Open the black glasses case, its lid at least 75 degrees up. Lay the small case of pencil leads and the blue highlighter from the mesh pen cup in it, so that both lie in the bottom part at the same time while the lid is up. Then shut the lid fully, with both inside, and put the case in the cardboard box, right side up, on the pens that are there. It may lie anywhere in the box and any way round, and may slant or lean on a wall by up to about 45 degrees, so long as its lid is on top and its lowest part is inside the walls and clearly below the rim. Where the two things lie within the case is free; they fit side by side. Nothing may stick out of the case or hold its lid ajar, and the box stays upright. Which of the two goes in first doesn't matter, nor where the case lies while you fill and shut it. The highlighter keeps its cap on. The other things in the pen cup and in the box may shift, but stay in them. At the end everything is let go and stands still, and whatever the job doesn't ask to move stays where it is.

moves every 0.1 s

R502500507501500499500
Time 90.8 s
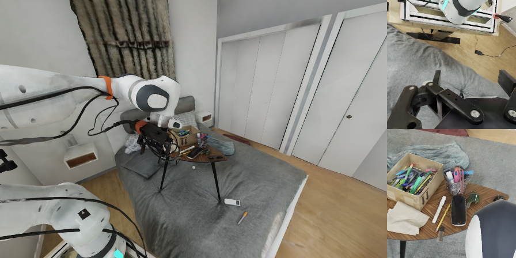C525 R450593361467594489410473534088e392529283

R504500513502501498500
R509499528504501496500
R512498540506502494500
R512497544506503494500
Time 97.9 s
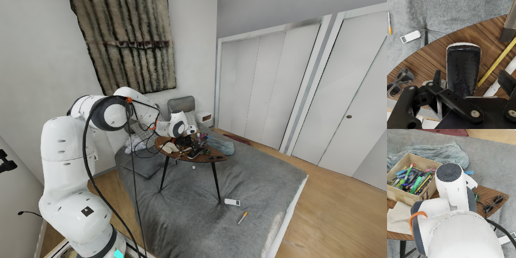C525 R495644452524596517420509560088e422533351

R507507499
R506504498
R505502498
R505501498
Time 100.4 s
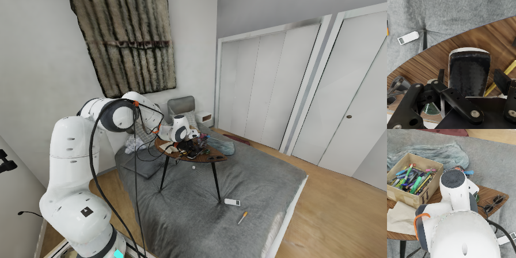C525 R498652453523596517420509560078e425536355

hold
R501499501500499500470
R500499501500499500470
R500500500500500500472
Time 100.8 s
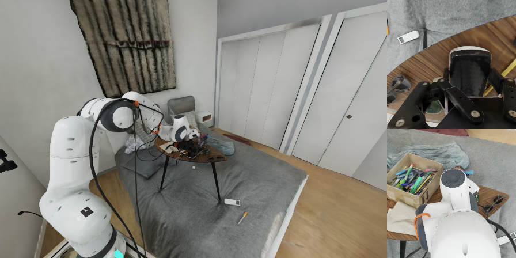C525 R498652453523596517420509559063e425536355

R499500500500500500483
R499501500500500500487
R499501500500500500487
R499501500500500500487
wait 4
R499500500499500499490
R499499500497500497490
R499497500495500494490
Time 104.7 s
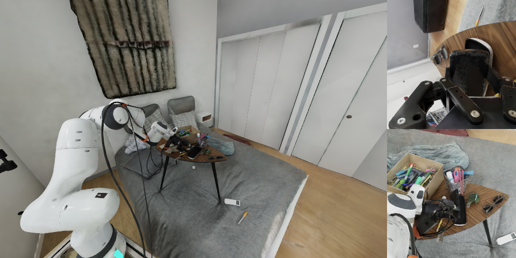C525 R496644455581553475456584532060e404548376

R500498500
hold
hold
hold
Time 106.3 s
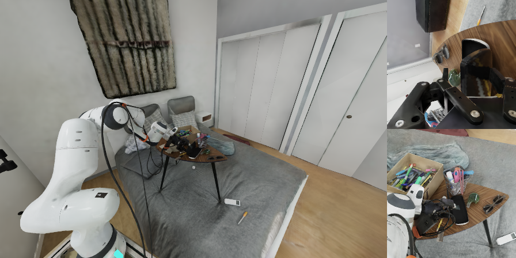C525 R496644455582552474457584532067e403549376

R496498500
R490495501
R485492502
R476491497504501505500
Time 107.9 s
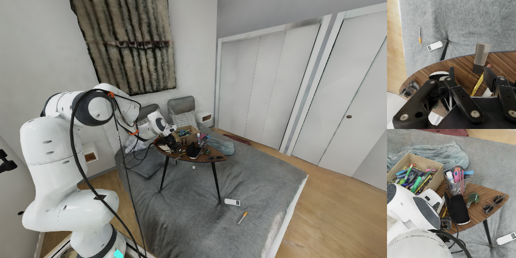C525 R473644445543590498431534564049e409529347

R484512493517502519494
R485509494514501516495
R486508495514501514495
R486508495514501514495
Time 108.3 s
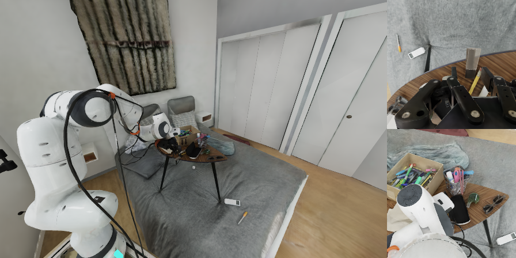C525 R471647446530595508429517568043e410528345

R486507495514502514500
R489504494510501510500
R491501493507500505500
R492498493505500502500
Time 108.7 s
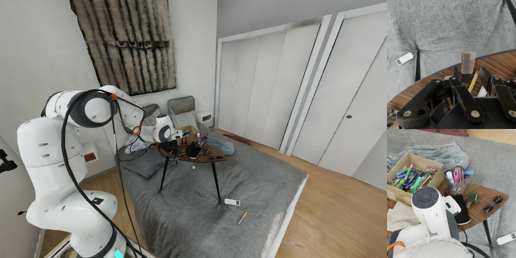C525 R470649446520597516429504570038e412528344

R491497494504500501500
R491497493504500502500
R492497493504500501500
R494498493503500501500
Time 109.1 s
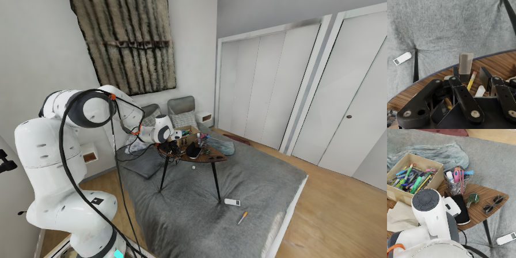C525 R469649446520596518429501570038e411527343

R496499494
R498499496
hold
hold
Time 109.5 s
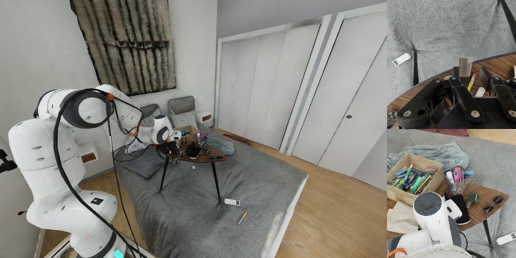C525 R468648444519596520429500570038e411526340

R501501502
R502502502
R502502502
R502502502
R502502502
R502502502
R502502502
R502502502
R502501502
R502500502
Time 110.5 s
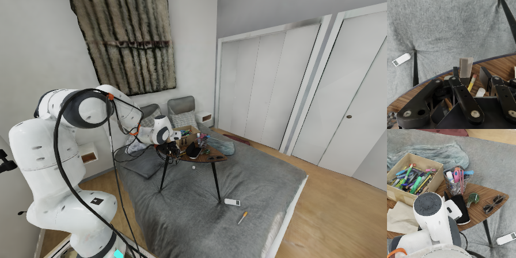C525 R468649444519596520429500570038e411526340

R502500502
R501499502
R501499502
hold
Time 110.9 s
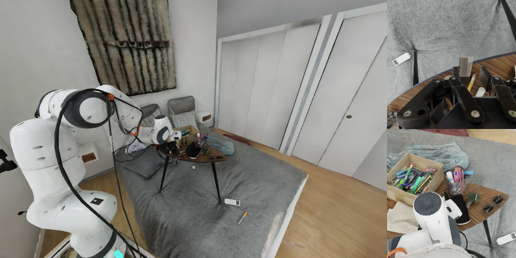C525 R468649444519596520429500570038e411527341

hold
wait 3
R500506500
R500510500
R500512500
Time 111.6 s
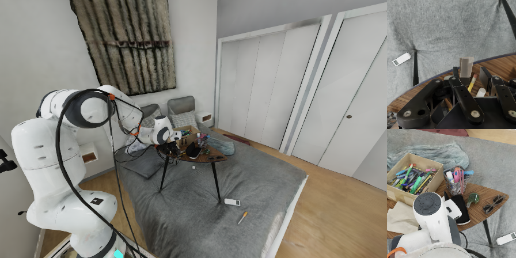C525 R468650444520596519428501570038e411527342

R501512501
R501512502
R501510502
R501508503
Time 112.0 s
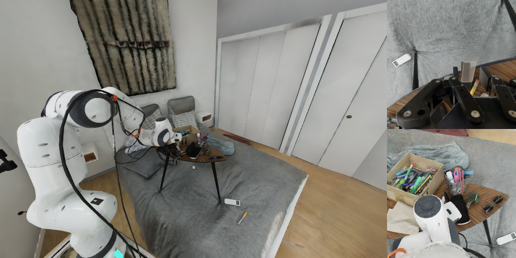C525 R469653444520596519428501570038e412528344

R501506503
R501505503
R501504503
R500504503
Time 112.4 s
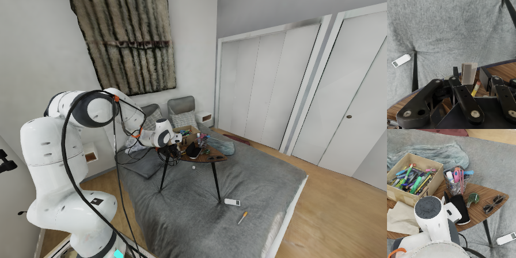C525 R469655445520596519428501570038e412528346

R500503502
R500502502
R500501502
hold
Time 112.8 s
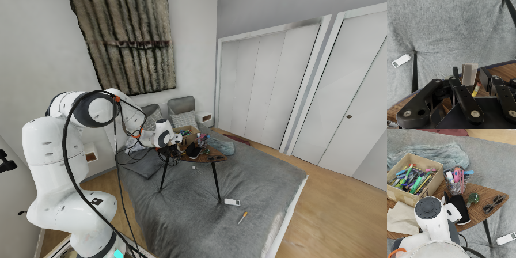C525 R469656445520596519428501570038e412529346

hold
hold
hold
hold
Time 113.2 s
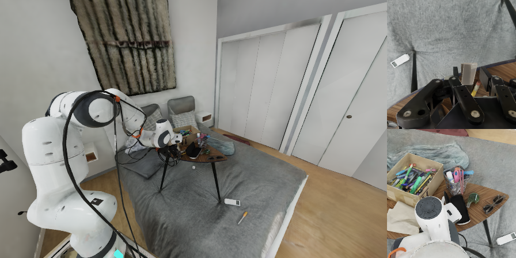C525 R469656445519596519429500570038e412529346

hold
hold
R500500500500500500461
R500500500500500500461
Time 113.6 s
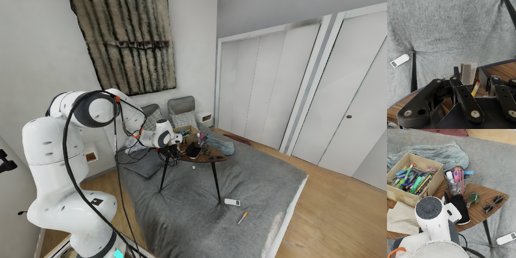C525 R469656445519596520429500570031e412529346

R500500500500500500463
R500500500500500500474
R500500500500500500480
R500500500500500500480
R500500500500500500480
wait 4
R499497498
R498493496
R500484486500498501490
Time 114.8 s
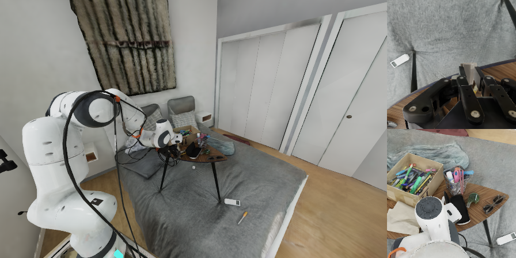C525 R469655445519596520428500570020e412529346

R502475475501496501490
R511470466503494502490
R516468457504493504490
R513474460503494504490
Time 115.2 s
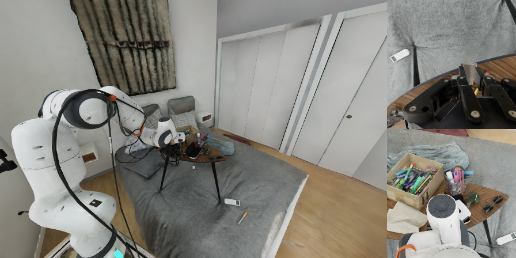C525 R475649440518595524425498566020e413527340

R518479465505493504490
R522484472507492505490
R517489479506493504490
R520492496507494503490
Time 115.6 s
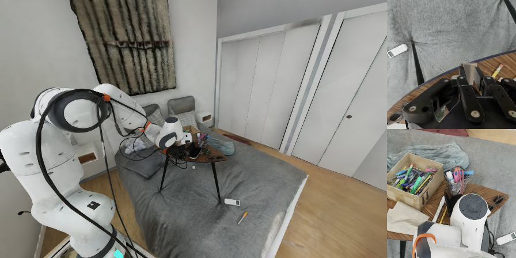C525 R483645434512594531421490561020e414525334

R521494512508495503490
R515495516507497502490
R520498524506497502490
R521501528505497502490
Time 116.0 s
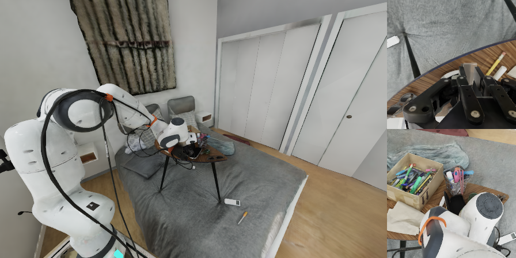C525 R488642438509591540419483557020e415526337

R521502530505497502490
R515503523503498502490
R511503520502498502490
R508502518502498503490
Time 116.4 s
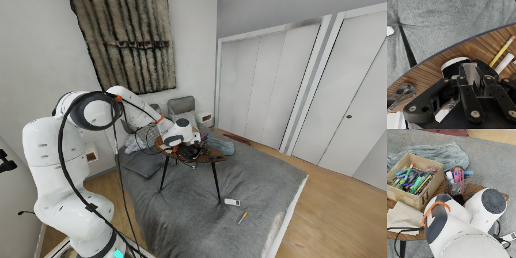C525 R494643444509589544419482556020e418528343

R506500517502498503490
R506499515502498503490
R505499513502498503490
R503499512502497503490
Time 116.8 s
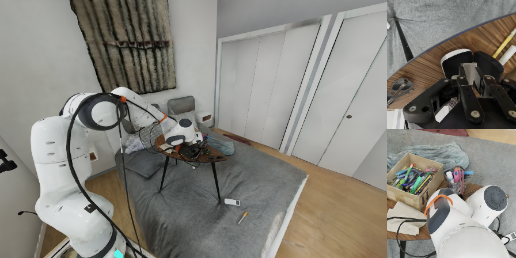C525 R497643448509588546419479554020e420530346

R502499511502497503490
R502499511501498503490
R501499510501498503490
R499499508501498503490
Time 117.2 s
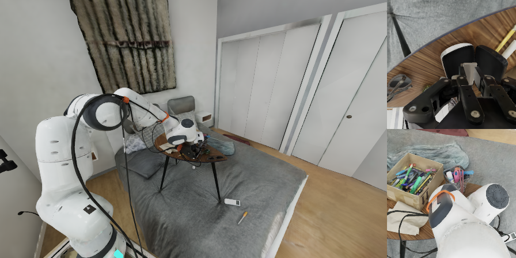C525 R499643450508587548418478554020e421531348

R498499506500498503490
R497499504500498503490
R496498503500498503490
R495498502500498503490
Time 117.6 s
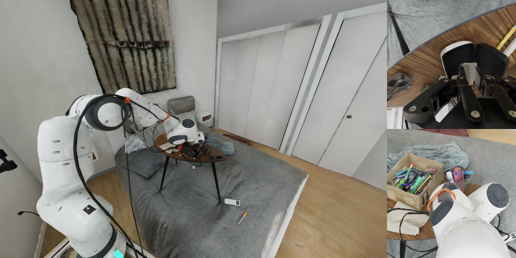C525 R499644451507587548418478553020e421532349

R495498502500498503490
R496498501
R498499501
hold
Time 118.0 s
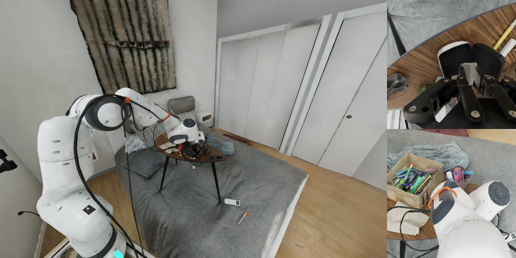C525 R498643451505587549418476552020e422532349

hold
hold
hold
R504506503500494501490
R508511506501488502490
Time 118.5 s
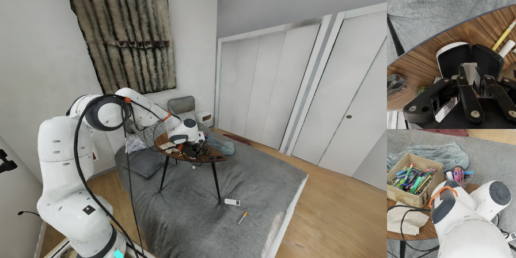C525 R498644452502587549416475549020e422532349

R509510506501489502490
R511513508501491501490
R508513510500493501490
R505513512500494501490
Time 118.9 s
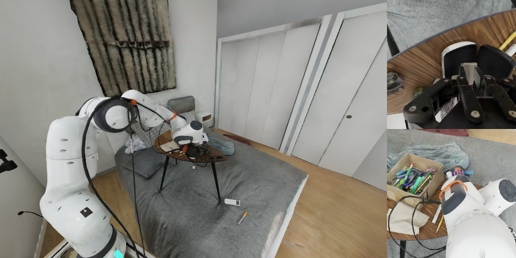C525 R500647453496587550413473540020e426534352

R503510510500496500490
R503509509
R502509508
R501508507
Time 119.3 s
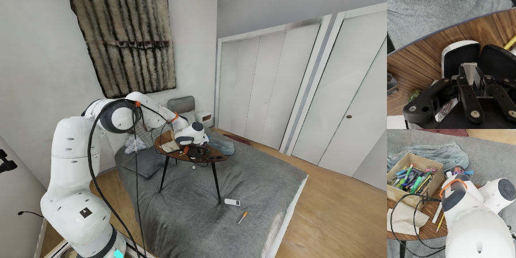C525 R500649455494587550412472538020e428537354

R502509507
R502509506
R503507504
R503504503
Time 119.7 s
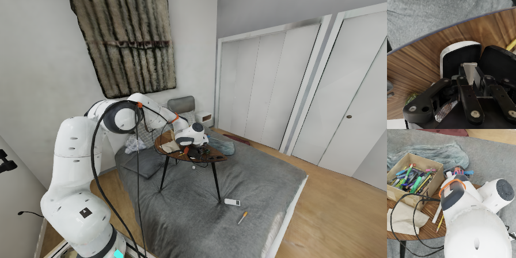C525 R500651457493587550412472537020e428538356

R503502502
R503501501
R502501501
R502501500
R502501500
R502501500
R502501500
R502501501
R502501501
hold
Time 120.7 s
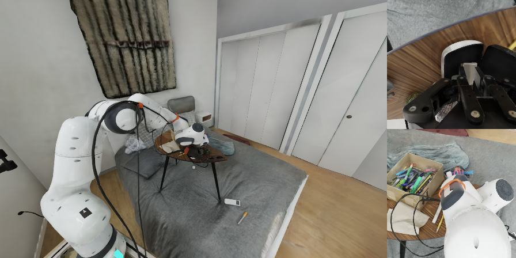C525 R501652457494587550412472538020e429538356

hold
hold
hold
hold
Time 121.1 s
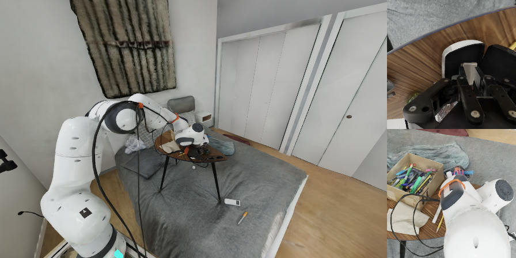C525 R501652457494587550411473538020e429538357

R500499500500500500514
R500500500500500500508
R500500500500500500508
R499500499
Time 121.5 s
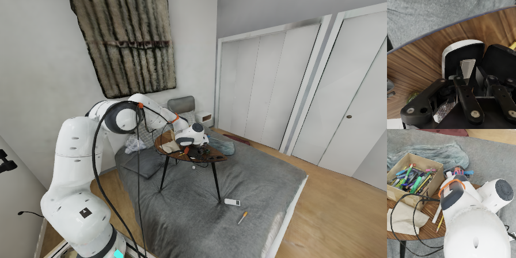C525 R501652457495587550411473538027e429538356

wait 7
R500495496
R500491493
R502480484
R504469476499498499500
R508463471497493496500
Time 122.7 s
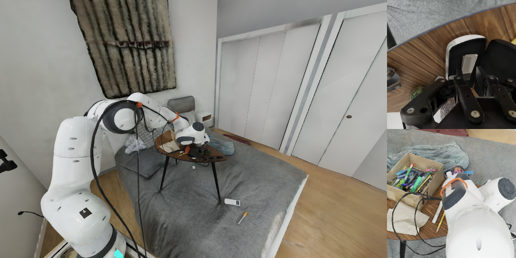C525 R504648456496586550411475537027e428537355

R510461468495488494500
R511464469493483492500
R514467472492479490500
R516470475491477488500
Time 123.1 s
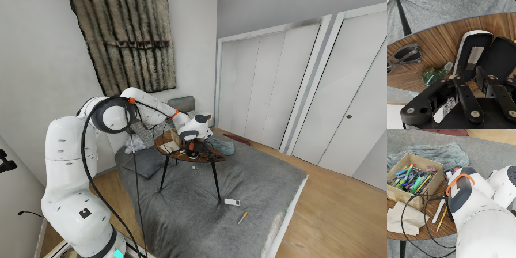C525 R509638449499589545404486525027e427534349

R520472479490476488500
R520474483490476487500
R521475487490476487500
R521477493490476487500
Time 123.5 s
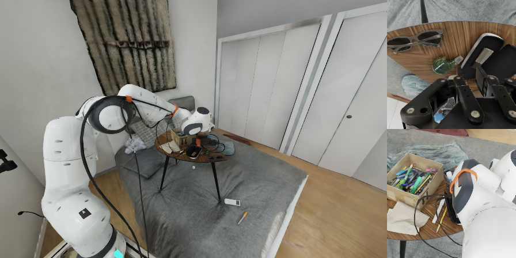C525 R515630446503592539400502503027e427533348

R520479497489476487500
R520482504488476487500
R521486510488477487500
R522490515488477487505
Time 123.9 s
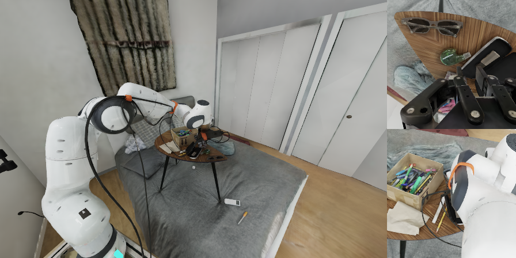C525 R520624447507594534403514483027e428534349

R522492520488477487505
R521492522487477487505
R520491524487477487500
R520490524487477486500
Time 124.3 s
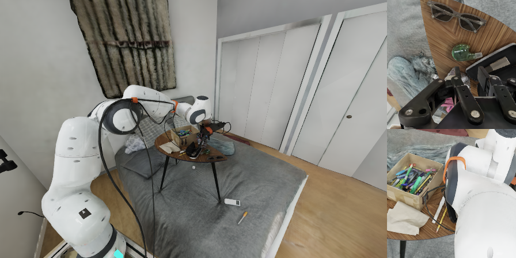C525 R525621454514595528412524460033e431538355

R521489524487477486500
R520492527488479487500
R519495528490483489500
R515498522491488493500
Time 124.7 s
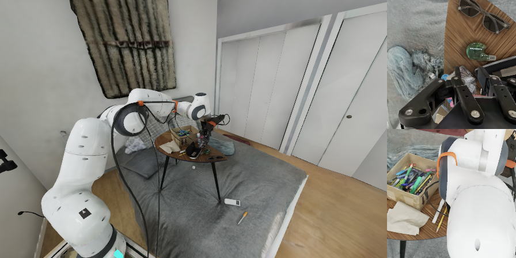C525 R530618463521595524427532439033e434544361

R512502519493493495500
R510504516494496497500
R509504514495498498500
R508503512495498499500
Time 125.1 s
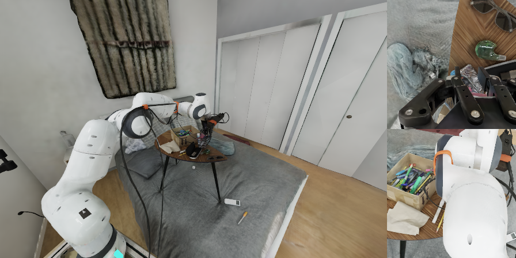C525 R532619469523595523431532435033e436549366

R507502510495499499500
R506502508496499499500
R506502507496500499500
R505502506496500500500
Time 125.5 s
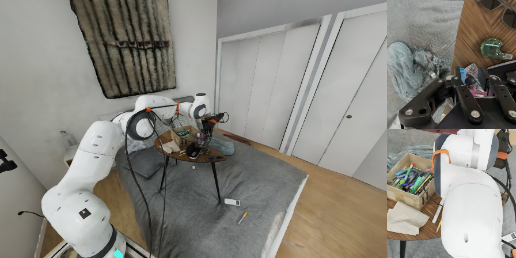C525 R533620473523595523432532434033e438553369

R505502505496500500500
R504501503496501500500
R504500500497501500500
R503500498497501500500
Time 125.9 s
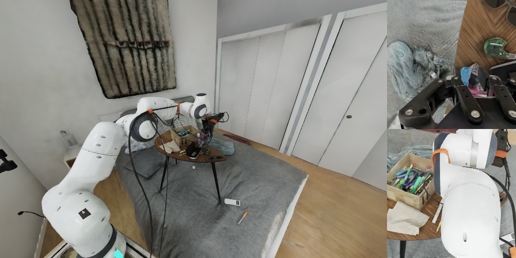C525 R534620475523595522432532434033e439555370

R502499497497501500500
R501499497497501500500
R500499497497501500500
R501500497497501500500
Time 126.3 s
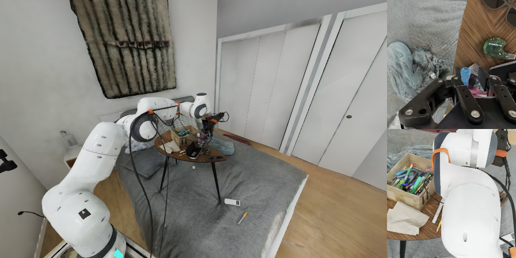C525 R534620474523595521432531433033e439556370

R501500497
R501500498
R501501499
R500500500
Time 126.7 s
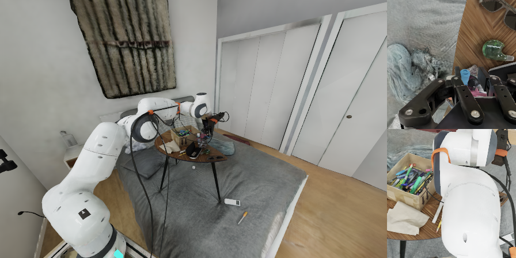C525 R534620474523595520432530433033e439556371

hold
hold
hold
R500505502
R501509504
